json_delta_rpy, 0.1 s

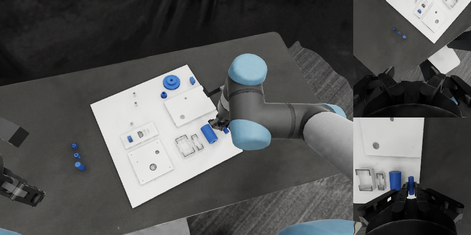R 421 -244 58, 0 0 -100, 25 -97 0, 14. L 323 247 299, -2 0 -100, -66 -75 1, 85. Camera 161 -8 774, 41 -13 -90, -28 -96 0

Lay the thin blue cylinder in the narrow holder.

{"right": {"position": {"x": 0.0, "y": 0.0, "z": 2.5}, "grip": 0.00}}
